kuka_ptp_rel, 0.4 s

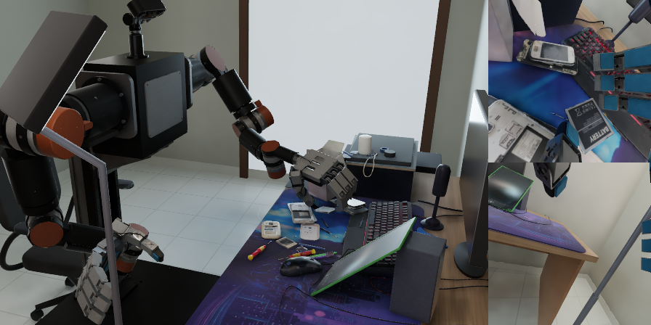R joints 87 -102 46 58 -95 -129 -3, 277 -485 104, 93 0 -36, 12 94 31, 141, tips -102 -34 149, -164 -200 127, -135 -219 125, -105 -237 123. L joints -125 -91 -40 55 -95 14 -86, 601 126 68, 23 36 -91, 97 -3 23, 43, tips -100 61 138, -106 126 140, -73 131 134, -43 140 126. Camera 847 -1352 754, -32 88 -34, 94 34 0

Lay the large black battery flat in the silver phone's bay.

L: PTP_REL {A1 0.28, A2 -6.98, A3 7.82, A4 -3.28, A5 -9.95, A6 20.94, A7 2.80}
L: GRIP(42.3)
